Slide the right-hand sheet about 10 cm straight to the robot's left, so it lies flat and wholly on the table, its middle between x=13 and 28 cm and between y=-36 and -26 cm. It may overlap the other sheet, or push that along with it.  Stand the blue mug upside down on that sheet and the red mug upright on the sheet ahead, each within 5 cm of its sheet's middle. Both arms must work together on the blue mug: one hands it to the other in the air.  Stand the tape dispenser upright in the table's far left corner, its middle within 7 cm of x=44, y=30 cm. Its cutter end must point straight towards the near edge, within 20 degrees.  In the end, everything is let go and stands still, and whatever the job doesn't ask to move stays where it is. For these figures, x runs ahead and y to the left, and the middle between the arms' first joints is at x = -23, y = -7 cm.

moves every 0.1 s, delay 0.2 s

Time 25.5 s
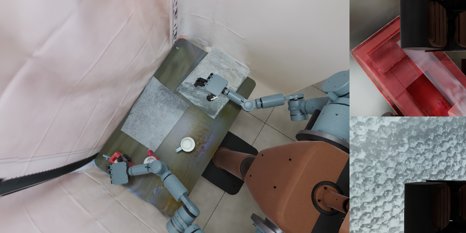C582 R550760328504600494549493413092e662717304 L425752216523597510419525446066e518687177

L500502500501500500540
L500500500501501500540
L501501499500500499536
L500501500500500500513e496496500
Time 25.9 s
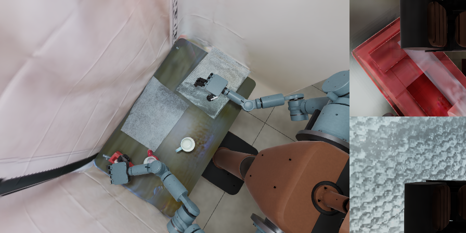C582 R550760328504600494549493413092e662717304 L425752216523597511419526447091e517687177

L500501500500500500505
hold
hold
hold
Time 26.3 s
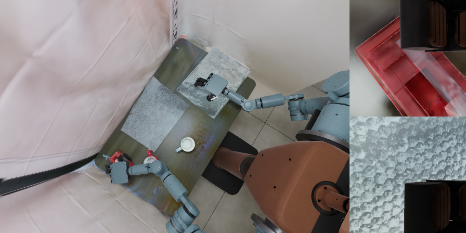C582 R550760328504600494549493413092e662717304 L425753216524597511419526447102e517687177

L500493500
L501486500
L503476502
L504467503
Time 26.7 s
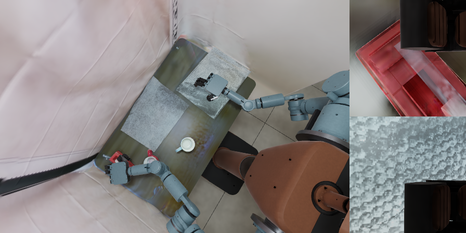C582 R550760328504600494549493413092e662717304 L425750215524597510420526446102e520690176

L516461504501500506500
L529460502499501511500
L535470501499501510500
L534476501499501510500
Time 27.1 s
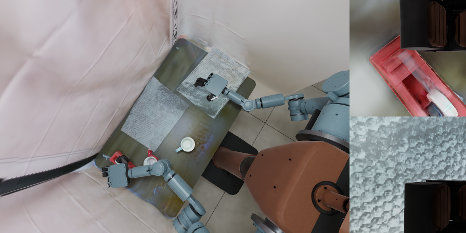C582 R550760328504600494549493413092e662717304 L431733215515598508418517446102e528697174

L527484501499502508500
L519490502499502505500
L510496502
L503501503
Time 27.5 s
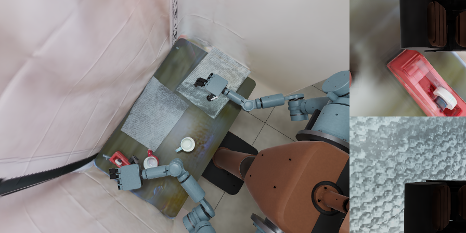C582 R550760328504600494549493413092e662717304 L442724215503600506415505447102e538704171

L501501502
L501501502
L501501503
hold
hold
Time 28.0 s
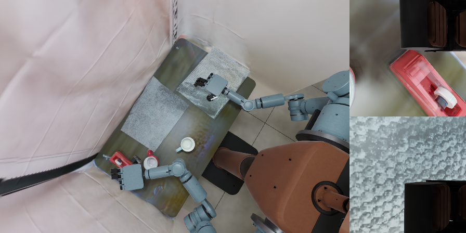C582 R550760328504600494549493413092e662717304 L443724215502600506415505447102e541705170

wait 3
L519505504499502499500e512504498
L562512510496505497500e538511492
L591513510495507495500e556512487
L573508506497505495500e546507489
L531504502e520502495
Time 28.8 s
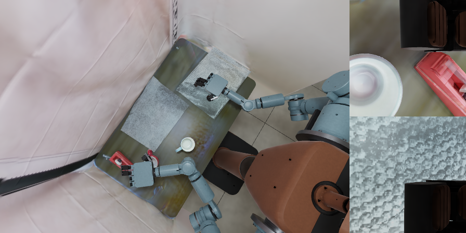C582 R550760328504600494549493413092e662717304 L466727219507600500412506453103e549707168

L506501500
hold
hold
hold
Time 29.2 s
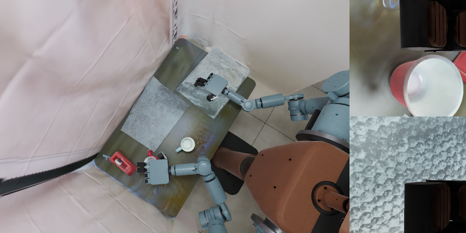C582 R550760328504600494549493413092e662717304 L474728220509600500411508454103e558708166

hold
L500505500500500501527
L500510500500501501527
L499512499500501500511
L499511499
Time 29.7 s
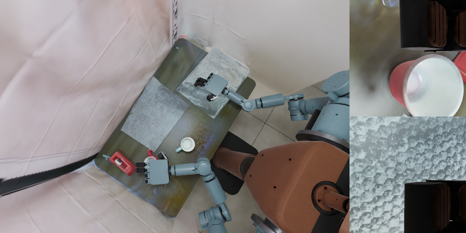C582 R550760328504600494549493413092e662717304 L474730219508600500411507454128e558709165

L500511499
L499511499
L499511499
L499510499
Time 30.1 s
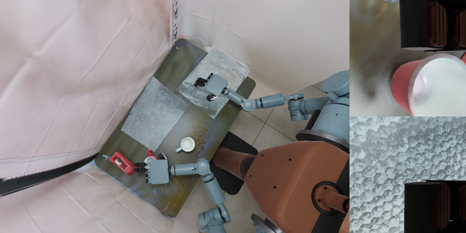C582 R550760328504600494549493413092e662717304 L474735219508600501411508454128e557710164

L499510499
L500511499
L500511499
L499511499
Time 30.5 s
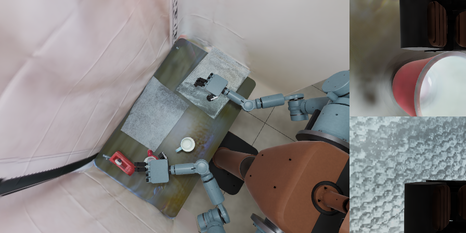C582 R550760328504600494549493413092e662717304 L473739219508600501411508455128e557710163

L499510499
L499508499
L497504498500500500473
L494501497500500500473
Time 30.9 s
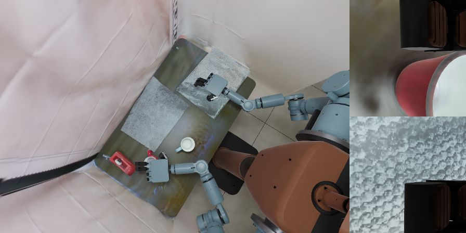C582 R550760328504600494549493413092e662717304 L473744219508600501411508455128e556711162

L496500498500500500460
L499500500500500500460
L500500500500500500460
L500500500500500500460
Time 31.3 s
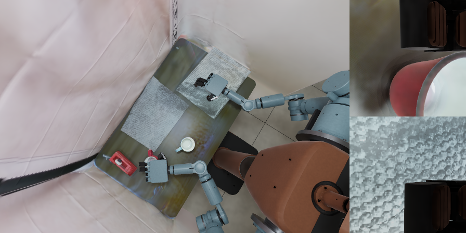C582 R550760328504600494549493413092e662717304 L472744218508600500411508455075e555711161

L500500500500500500460
L500495500
L500490500
L499483502
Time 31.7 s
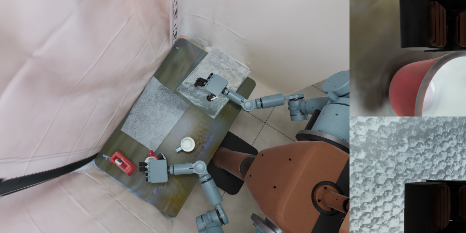C582 R550760328504600494549493413092e662717304 L472744218509600499411507455075e555711162

L499477503
L498481506501501501490
L497487509502502501490e493499502
L498494505e494500500
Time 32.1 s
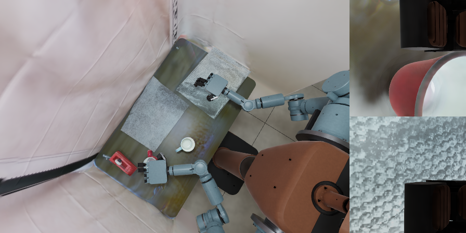C582 R550760328504600494549493413092e662717304 L471736219508600500411507455075e555710163

L499498502
hold
hold
R500500499
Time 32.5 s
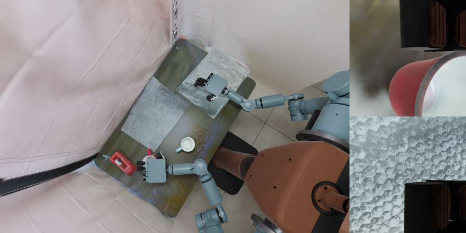C582 R550760328504600494549493413091e662717303 L471735220508600501410508456075e554710163

R499500499
R498500497
R497500495
R495500492
R494501490
R493500490
R493500490
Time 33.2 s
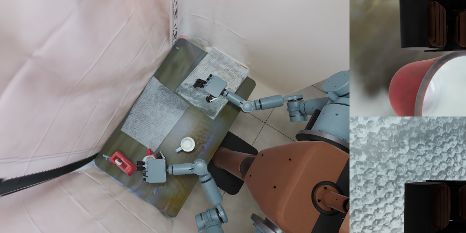C582 R548760326504600495549494413091e660717302 L471735220508600501410508456075e554710163

R493500490
R493500490
R493500490
R493500490
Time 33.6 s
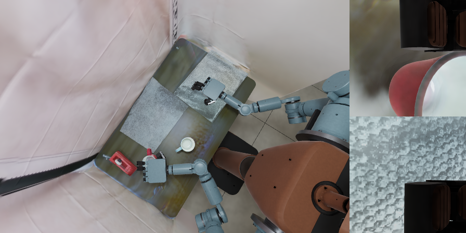C582 R545760321504600495549494413091e657717299 L471735220508600501410508456075e554710163

R493500490
R494500490
R494500490
R494500490
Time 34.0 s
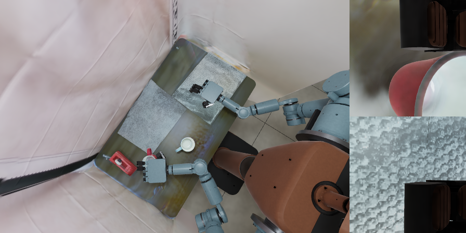C582 R543760317504600495549494413091e654717297 L471735220508600501410508456075e554710163

R493500489
R493500490
R493500490
R493500490
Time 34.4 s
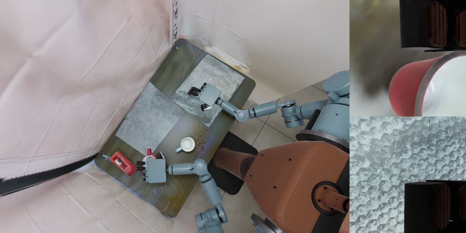C582 R540760313504600495549493413091e651717294 L471735220508600501410508456075e554710163

R493500490
R494500490
R494499490
R493500489
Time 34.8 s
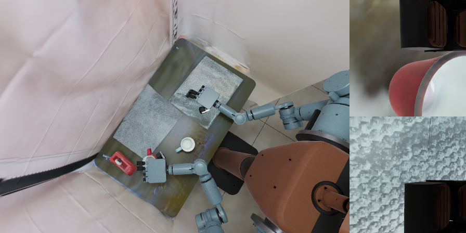C582 R537760309504600495549494413091e647716292 L471735220508600501410508456075e554710163

R493500489
R494499490
R495500492
R495500493
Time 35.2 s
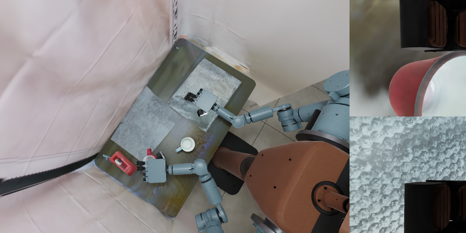C582 R534760304504600495549493413092e644716289 L471735220508600501410508456075e554710163

R497492496
R499485499
R501476503496497501506
R502469506494494502505
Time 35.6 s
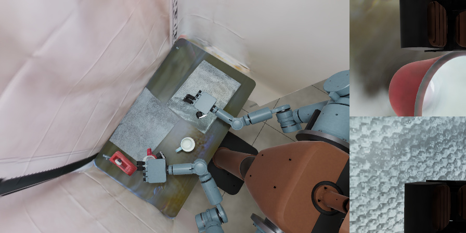C582 R533757303505600495549494413094e644716289 L471735220508600501410508456075e554710163

R502463511492492504512
R503462515489491505511
R504463517490491505515
R503461516489490505512
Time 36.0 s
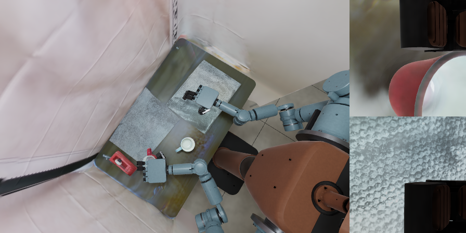C582 R534742306502599483560485421105e650717293 L471735220508600501410508456075e554710163

R503464515490490504513
R502466514491491504509
R502476511494494503507
R501483507496496502505
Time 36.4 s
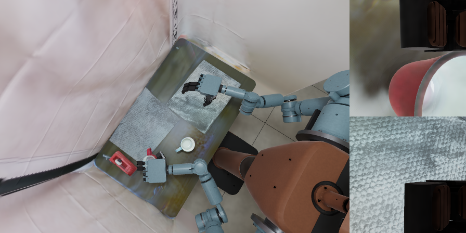C582 R536728312501595468572477434123e653716304 L471735220508600501410508456075e554710163

R501491504
R500498502
hold
R500500499
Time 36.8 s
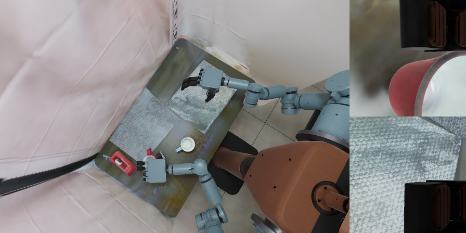C582 R536723314500594465575476438127e653715312 L471735220508600501410508456074e554710164

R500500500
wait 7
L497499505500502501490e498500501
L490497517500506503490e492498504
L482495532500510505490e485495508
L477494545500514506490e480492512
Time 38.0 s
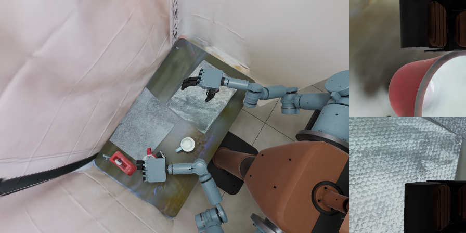C582 R536723314500594465574476438127e653715312 L469734224506600501408506460074e552709165

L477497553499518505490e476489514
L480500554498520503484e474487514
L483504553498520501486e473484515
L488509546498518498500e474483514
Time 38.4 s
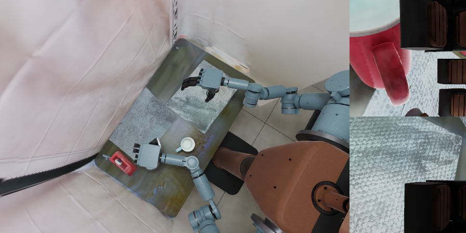C582 R536723314500594465574476438127e653715312 L460733247499600500401499486004e544706169

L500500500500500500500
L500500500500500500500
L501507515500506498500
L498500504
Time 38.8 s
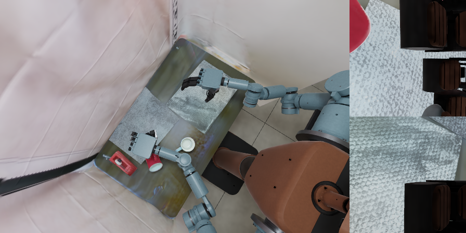C582 R536724314500594465574476438127e653715312 L457735256501600500400501499000e538702172

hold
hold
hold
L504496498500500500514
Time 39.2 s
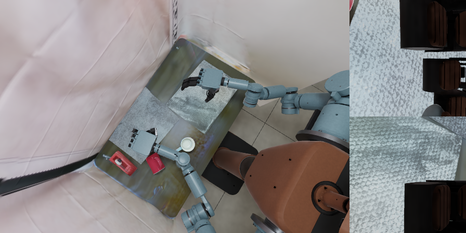C582 R536724314500594465574476438127e653715312 L457735257500600499400500501000e537702173

L508492497500500500507
L509492496501500501517
L509492495500499502515
L510491493500499502534
